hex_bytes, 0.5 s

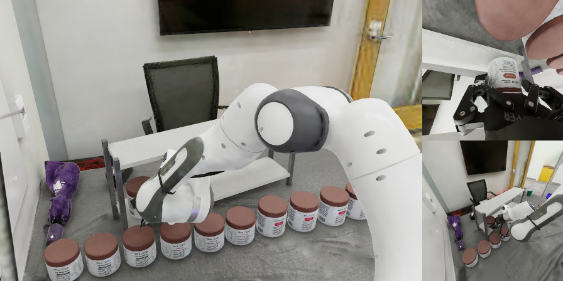R -196 712 932, -50 72 48, -69 0 -72, 86. Camera 843, 0 48 88, 100 0 0

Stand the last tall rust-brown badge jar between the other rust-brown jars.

7FD7FC806800800800795
